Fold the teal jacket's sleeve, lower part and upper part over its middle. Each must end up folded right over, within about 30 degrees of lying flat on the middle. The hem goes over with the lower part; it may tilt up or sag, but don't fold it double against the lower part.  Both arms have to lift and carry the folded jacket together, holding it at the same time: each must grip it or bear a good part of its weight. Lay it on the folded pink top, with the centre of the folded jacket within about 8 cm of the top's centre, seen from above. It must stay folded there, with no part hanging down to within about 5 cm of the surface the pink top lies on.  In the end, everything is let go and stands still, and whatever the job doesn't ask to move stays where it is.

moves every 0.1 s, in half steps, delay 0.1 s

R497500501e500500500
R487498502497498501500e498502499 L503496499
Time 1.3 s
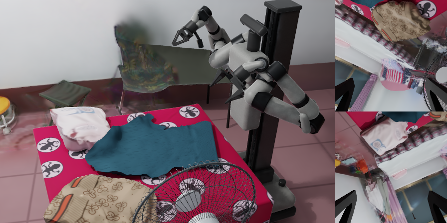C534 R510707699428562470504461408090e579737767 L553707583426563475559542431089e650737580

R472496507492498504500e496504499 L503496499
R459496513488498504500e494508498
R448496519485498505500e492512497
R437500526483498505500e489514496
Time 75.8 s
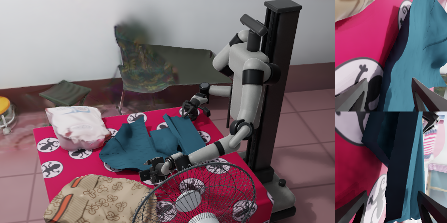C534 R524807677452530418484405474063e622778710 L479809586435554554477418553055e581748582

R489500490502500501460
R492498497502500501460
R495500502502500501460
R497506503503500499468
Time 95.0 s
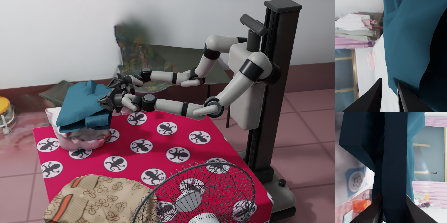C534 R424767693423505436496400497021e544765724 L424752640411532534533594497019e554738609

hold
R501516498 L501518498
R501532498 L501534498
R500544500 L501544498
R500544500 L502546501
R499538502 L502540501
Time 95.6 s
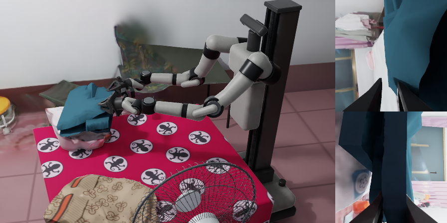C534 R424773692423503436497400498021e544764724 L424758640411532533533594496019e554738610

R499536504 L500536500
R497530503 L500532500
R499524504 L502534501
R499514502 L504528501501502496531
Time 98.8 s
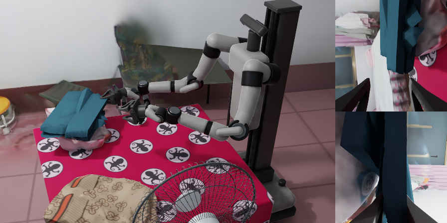C534 R415779687412503452498400498020e541765713 L450759628411532533532595497048e579754589

R499506502
R499506502
R501508503
R501506503
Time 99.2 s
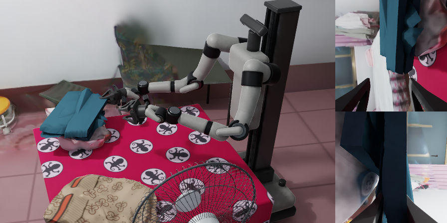C534 R415779686412503453498400498020e541765712 L450759628411532533533594497048e579754589

R500506500
R500506500
R501506503
R501508503501500498540
R502508501501500498540
R500504500499498502540
R495480496497498508540
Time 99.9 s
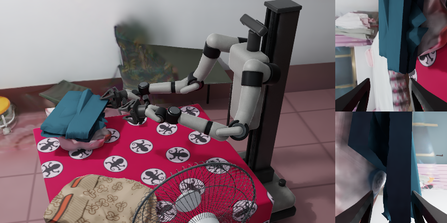C534 R416785687412507454493400497054e541765712 L450759628411532533533594497048e579754589

R494470493499498508529
R494466493498498510515
R510466502498498510500
R524466511498498510500
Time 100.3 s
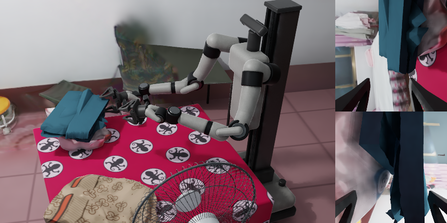C534 R416786687412507454493400497090e542766713 L450759628411532533533594497048e579754589

R546476521498498506500
R557484531
R546484521496498505500
R538482514498498506500
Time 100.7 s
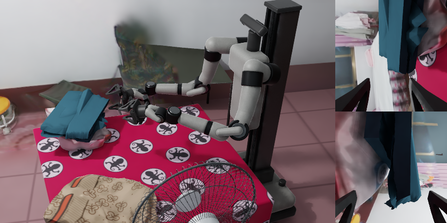C534 R425785692411507454493400497090e552773714 L450759628411532533533594497048e579754589

R534472512497496508500
R531468515497496509500
R526478510498498506500
R519476505500498506500
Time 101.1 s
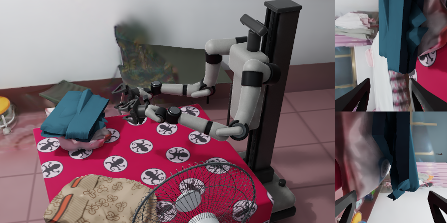C534 R432786696412507454493400498090e559777716 L450759628411532533533594497048e579754589

R513472505499498508500
R512472502497496508500
R512472502497496508500
R512472502497498508500
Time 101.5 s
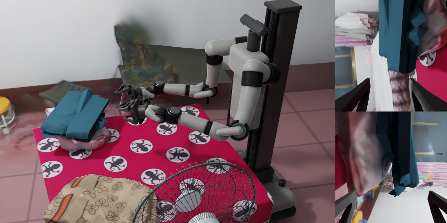C534 R435786697412507454493400498090e562778716 L450759628411532533533594497048e579754589

R510470502499498508500
R509472503499498508500
R504472499497496508500
R499472496497496508500
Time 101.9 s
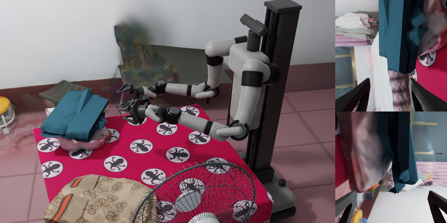C534 R437786699411507454493400498090e564779717 L450759628411532533533594497048e579754589

R498470495498498506500
R498470495499498508500
R498470495499498508500
R498470495497498508500
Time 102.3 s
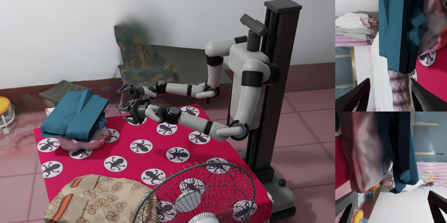C534 R438786699412507454493400498090e565779717 L450759628411532533533594497048e579754589

R497478497498498506500
R499484497
R498490499
R500496500
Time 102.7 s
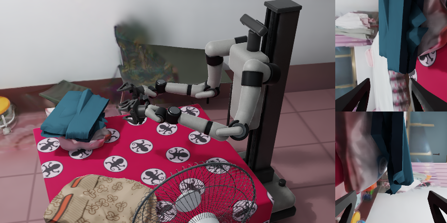C534 R437783698412505453495400499090e564779717 L450759628411532533533594497048e579754589

R500496500
hold
hold
hold
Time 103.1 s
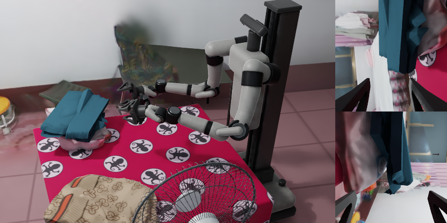C534 R437783698412505453496400499090e564779717 L450759628411532533533594497048e579754589

hold
hold
hold
hold
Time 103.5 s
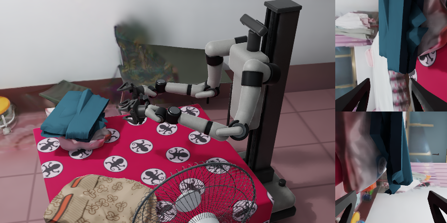C534 R437783698412504453496400499090e564779717 L450759628411532533533594497048e579754589

hold
hold
hold
hold
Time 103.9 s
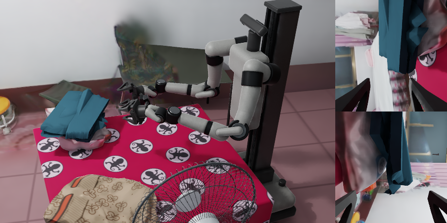C534 R437783698412504453496400499090e564779717 L450759628411532533533594497048e579754589

done
